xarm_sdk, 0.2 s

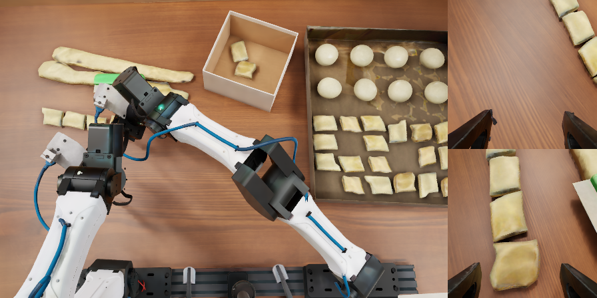R 386 281 60, 20 66 -72, 95 -30 -1, 60. L 243 329 126, 32 55 -77, 85 -53 -2, 52. Camera 38 27 919, 29 0 -96, -2 -100 -1
right.set_servo_cartesian([385.6, 280.7, 59.8, -179.0, -43.8, 71.8])
right.set_gripper_position(543)
left.set_servo_cartesian([243.4, 329.4, 125.6, -178.5, -39.4, 57.2])
left.set_gripper_position(469)

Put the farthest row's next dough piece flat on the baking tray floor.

right.set_servo_cartesian([386.9, 292.8, 53.1, -179.9, -43.5, 70.9])
right.set_gripper_position(555)
left.set_gripper_position(474)
